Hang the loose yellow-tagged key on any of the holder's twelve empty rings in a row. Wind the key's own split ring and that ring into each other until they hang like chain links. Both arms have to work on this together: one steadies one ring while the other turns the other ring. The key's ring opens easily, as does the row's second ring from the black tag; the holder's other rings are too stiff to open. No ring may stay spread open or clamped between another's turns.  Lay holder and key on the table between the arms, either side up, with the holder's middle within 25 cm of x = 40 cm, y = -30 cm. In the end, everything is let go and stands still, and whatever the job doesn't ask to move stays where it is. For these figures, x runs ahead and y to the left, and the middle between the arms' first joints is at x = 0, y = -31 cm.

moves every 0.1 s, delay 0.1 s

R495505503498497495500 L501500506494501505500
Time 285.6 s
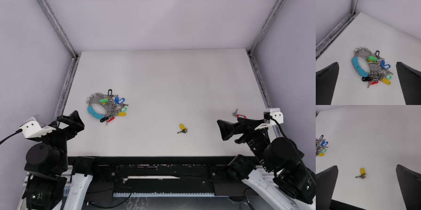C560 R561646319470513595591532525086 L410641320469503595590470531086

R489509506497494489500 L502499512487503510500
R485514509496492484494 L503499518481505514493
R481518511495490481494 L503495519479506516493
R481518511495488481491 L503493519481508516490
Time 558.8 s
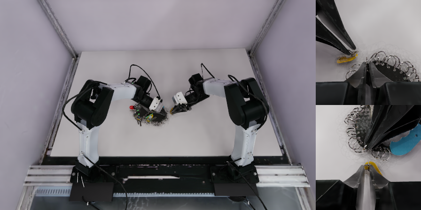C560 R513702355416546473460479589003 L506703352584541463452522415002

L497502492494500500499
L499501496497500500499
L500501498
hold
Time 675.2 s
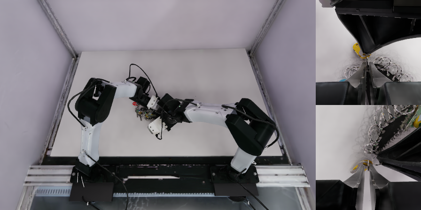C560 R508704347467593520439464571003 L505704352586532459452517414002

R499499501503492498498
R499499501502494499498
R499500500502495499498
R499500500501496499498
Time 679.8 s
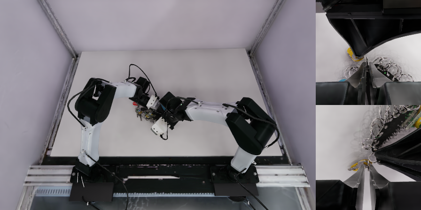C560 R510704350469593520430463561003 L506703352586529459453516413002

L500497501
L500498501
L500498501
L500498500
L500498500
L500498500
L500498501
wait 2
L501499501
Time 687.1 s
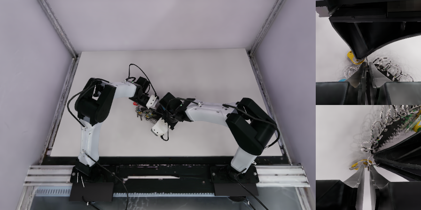C560 R509703350468593521428462558003 L506702352587528459453517413002

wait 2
R499500499
R498500498500499500498
R498500497
R497500497
R498500497
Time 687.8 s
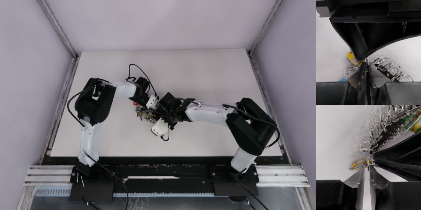C560 R508703350468592520427462557003 L506702351586528458453516413002

R498500498
R499501498
R500501498
R500501498
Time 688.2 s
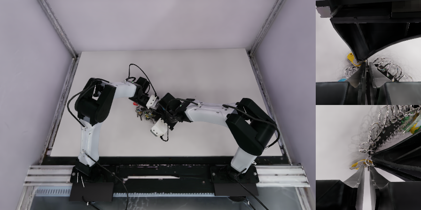C560 R508703350467592521427461556003 L506702351586528458453516413002

R501501498
R501501498
R501501498
R501501498
hold
R501501499
R501501498
hold
hold
R501501499
R501501499
R501501499
R501501499
R501501499
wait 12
R500500501
R501500501
hold
hold
hold
hold
hold
R501500501
hold
hold
hold
hold
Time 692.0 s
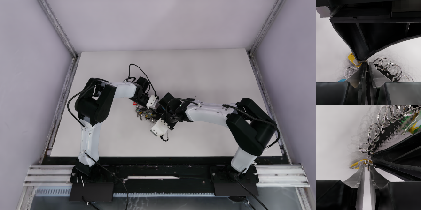C560 R508703350467592521427461556003 L506702352586528458453517413002

hold
hold
R501500501
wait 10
R501500501
R501500501500501499498
hold
hold
hold
hold
hold
R502500502
R501500502
hold
hold
hold
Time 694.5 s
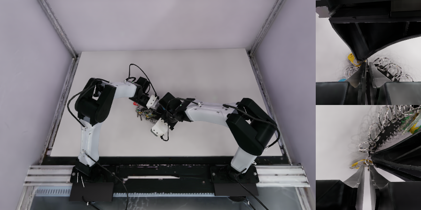C560 R508703350468592520427462556003 L506702351586528458453516413002

hold
R500500502
R500501502
R500500502
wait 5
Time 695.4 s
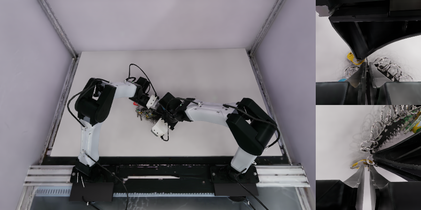C560 R509703350469593520427463557003 L506702351586528458453516413002

hold
R498500501
R498500502
R497500502
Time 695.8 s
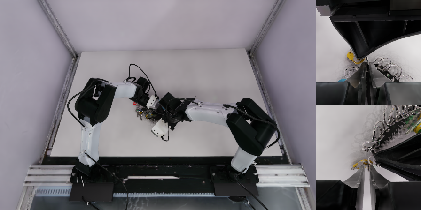C560 R509703349469593519426464557003 L506702351586528458453516413002

R497499502
R497499502
R497498502
R498499502
R498499502
R498499502
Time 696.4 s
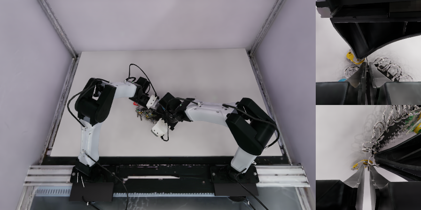C560 R509703350469593520427464557003 L506702351586528458453516413002

R498499501
hold
hold
hold
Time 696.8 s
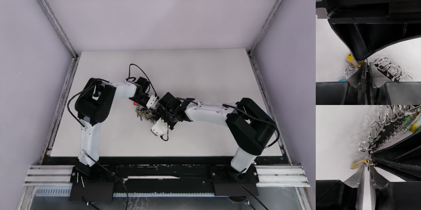C560 R508703350468592521427462557003 L506702351586528458453516413002

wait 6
R504501499
R506501499
R508501499
R510501498
R512501498
R511499499
R507494499497499503498 L501498499502500500499
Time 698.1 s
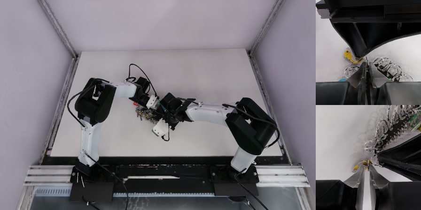C560 R511705350470593520427464558003 L506702351586528458453516413002

R504489499493498505498 L501496499505499499499
R502486497489497506498 L501495499507499498499
R499483496487496507498 L499493498508499498499
R494480496487496508498 L499489497508499498499
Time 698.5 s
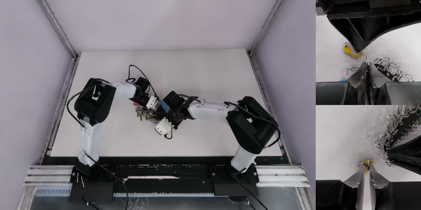C560 R514705350469594512429468562003 L506703352587528460454520414002

R494482494486496508498 L499488498509498498499
R496485492485495508498 L500487498510498498499
R497488491484495507498 L501487498511498498499
R497490490483495507498 L502487499511498498499
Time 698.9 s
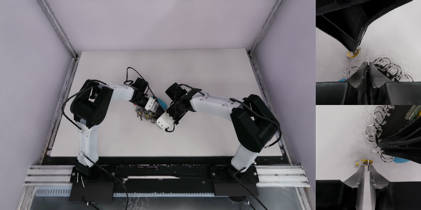C560 R513700351463593504430469565003 L506701351588528462455526414002

R497491489482495507498 L502488499511499498499
R497491488482495507498 L502489498511499498499
R498490488482495507498 L503489498511499498499
R498489487482496507498 L502489496511499498499
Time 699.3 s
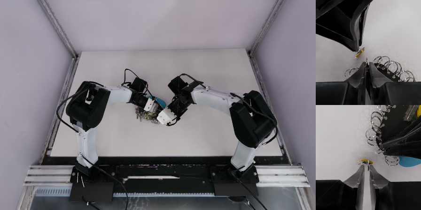C560 R513698351459591491431475567003 L506698352590528466457534416002

R497489487481496507498 L503488496511498498499
R497489487481496508498 L503488497511498498499
R498488487481496508498 L503488497511498498499
R499488486481496508498 L503488499511498498499
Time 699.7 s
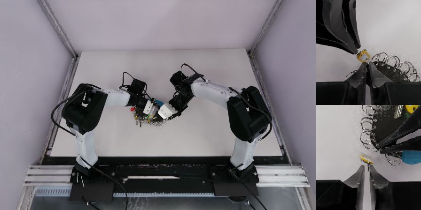C560 R513697351455587479431481570003 L506696351591528469459542419002

R498487485481496508498 L503489498511498498499
R498486485481496508498 L502490497511498498499
R498485485481496508498 L502490497510498498499
R498487485484497507498 L502493497508498499499
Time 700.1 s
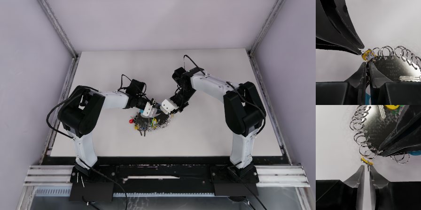C560 R513695350452581467430487570003 L506693351592528472461550423002

R498489486488498506498 L502494498506498500499
R498491486491498505498 L502496498504498501499
R497491488494499505498 L501496498503499501499
R496492491494499505498 L501496498503499501499
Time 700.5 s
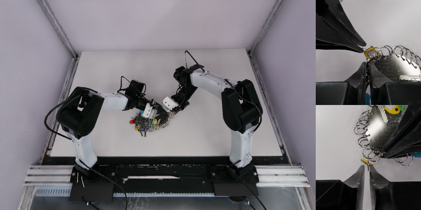C560 R514694349451577460429491570003 L507693351592528473462553424002

R496492492495499504498 L501496498503499501499
R497493494496500503498 L501496498
R498495496497500502498 L500498498
R499498498
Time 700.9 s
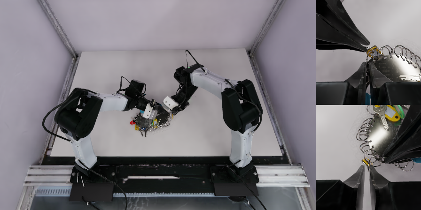C560 R513692347449574457429492570003 L507691351592529474462555425002

hold
hold
hold
R500501502
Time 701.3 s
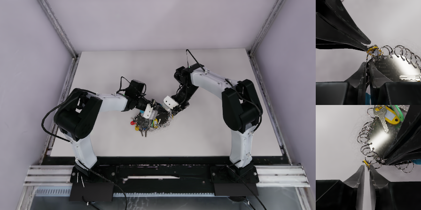C560 R513692346448573456429492570003 L507691351592529475462555425002

hold
hold
hold
hold
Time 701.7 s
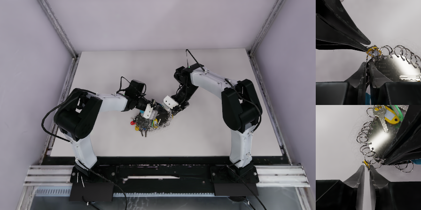C560 R513692347448573456429492570003 L507691351592529475462555425002

hold
R502501499505500498498 L500501500497500501499
R504501497508499496498 L500500500495499501499
R506501495512498494498 L500500500492499502499
R508499494515498492498 L501499500490499503499
R507497494518498491498 L501498501489499503499
R506496497520498491498 L502497502488499504499
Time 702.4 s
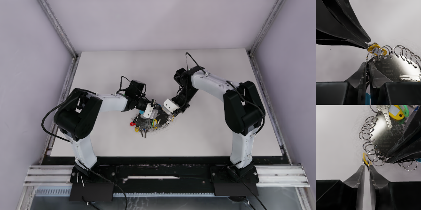C560 R514693345451578460428490568003 L506692350592530475462550422002

R506498500521499490498 L502497503487499504499
R505499503522499489498 L502498503486499504499
R505500504523499488498 L501500502484499505499
R505500505524499488498 L501503501483499505499
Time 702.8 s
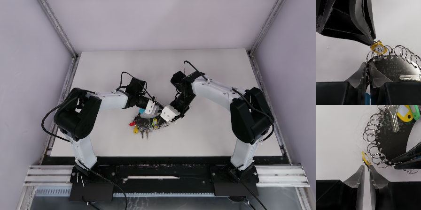C560 R514692343459586471424485563003 L507690351591531474462543418002

R506499506525500488498 L500504500482499506499
R506498507526500488498 L500504499481499506499
R506497509526500488498 L500503499480498506499
R505496510527500489498 L500502500480498505499
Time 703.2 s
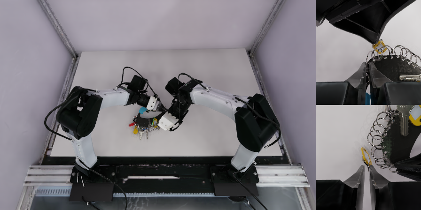C560 R514693342469594486420483557003 L507691351590532472462531413002

R505496511528501489498 L499502499479498505499
R506496510529501489498 L500502500479498505499
R505494511529501489498 L500501499479499505499
R505493512530501489498 L501500498478499505499
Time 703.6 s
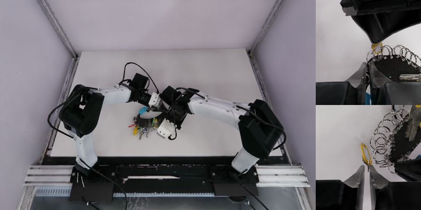C560 R515693342480598504415481550003 L507692351589534470463518409002

R505494512529500490498 L500498499479499504499
R506494512530501490498 L500497497478499504499
R506492512530501491498 L500497497478499504499
R505488514530501492498 L500498496478499504499
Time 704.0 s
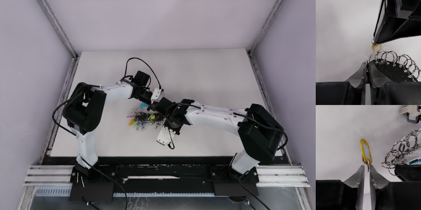C560 R515695341490597523411482541003 L507692352588535468464503407002

R504486514530501493498 L500498496479499503499
R504485515530501493498 L500498497480499503499
R504486513530501493498 L501497498481499502499
R505487512529501493498 L502496499482499501499
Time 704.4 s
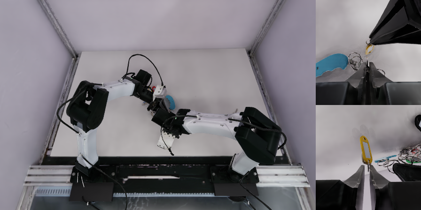C560 R515695343498590544407482533003 L508692352587535465467487406002

R504488512528501493498 L500498497481499502499
R503489512527501493498 L499500496480498502499
R501490512526501493498 L498502496479498503499
R500490511525500493498 L496504495479498504499
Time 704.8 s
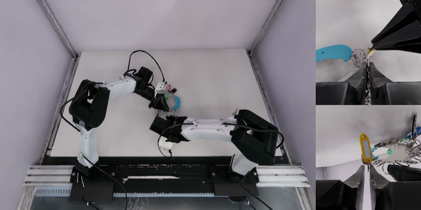C560 R515694344502582557406483528003 L509690353587533463468481407002

R499489510524500493498 L496506494478498505499
R498488510524500493498 L495508493478498506499
R500488508520501495498 L494509492480498506499
R503488506516501496498 L493510491481499505499
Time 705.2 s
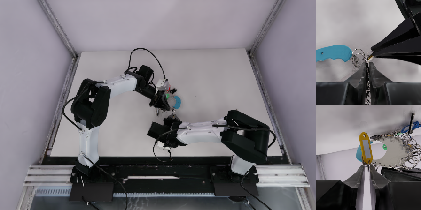C560 R512694345506572569404485524003 L510689354587531462469475408002

R505488505512501498498 L492511491482499505499
R505489504511501498498 L493512490483499505499
R506490503510501498498 L493512490484499505499
R506491502509501499498 L493511490486499504499
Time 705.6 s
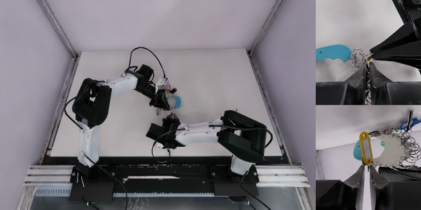C560 R512693346506569572404484523003 L509689353587529460469470410003

R505491502508501499498 L494508492489499504498
R503491502507501500498 L495504495493499503498
R501490503505501500498 L497501496496500502498
R501492502503501501498 L499500497
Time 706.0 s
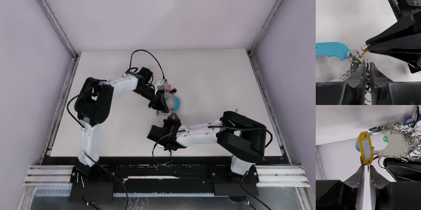C560 R513692346508566575404485523003 L508692352587528459471462412003

R501495501 L501500498
R500497500
R500498500
hold
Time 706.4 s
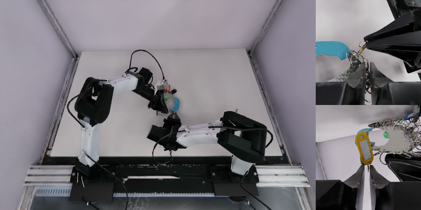C560 R514691347508564577404484523003 L507692351586528458472459413004

L501499502
L501499502
hold
hold
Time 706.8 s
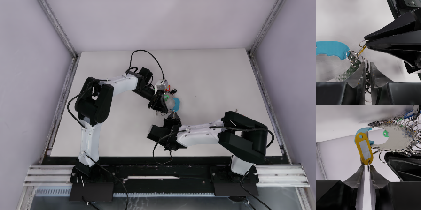C560 R514691347508564577404484523003 L507692351586528458472459413004

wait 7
R505488501494498495498
R510475503488496490498
R517467502482496489498
R521463503478497491498
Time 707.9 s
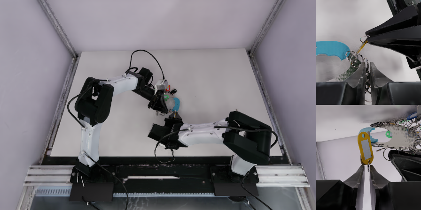C560 R515688347509567573403489522003 L507692351586528458472459413004

R527475496474499493498
R531488489471501493498
R530498484470503496498 L499496503503499499498
R527501481470505499498 L498493504504499498497
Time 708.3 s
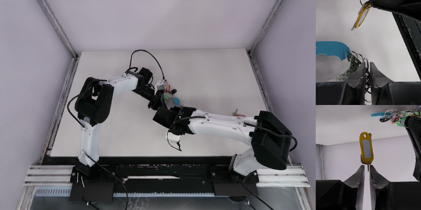C560 R523677348512580558404496526003 L507692351586528458472459413004

R524503479472508503498 L496491505506498497498
R520502479474511506498 L496488505507498497498
R516504478476513508498 L494485505509498496498
R513504479477515509498 L492482505509498495497
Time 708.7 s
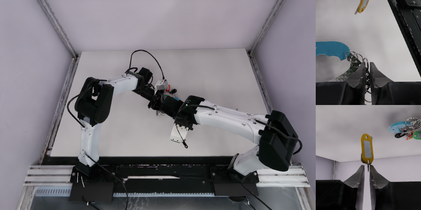C560 R530678344514592537406500534003 L507692352587528459472460413003

R510505479478517510498 L492479506510498495498
R507505480479518511498 L492477506512498494498
R504506480480520511498 L493476505512498494498
R502507480480520511498 L492475504513498493498
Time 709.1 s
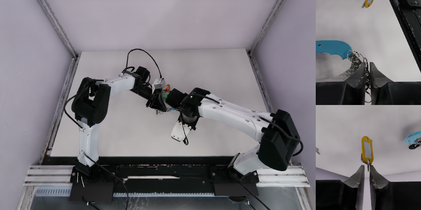C560 R535679340510598518413500548003 L505690353588528462473464411003

R499507481480521510498 L492475504513499493498
R498507482480522510498 L493474504513499493498
R496508483480522510498 L493472505514499493498
R495510483480522509498 L492472503514499492498
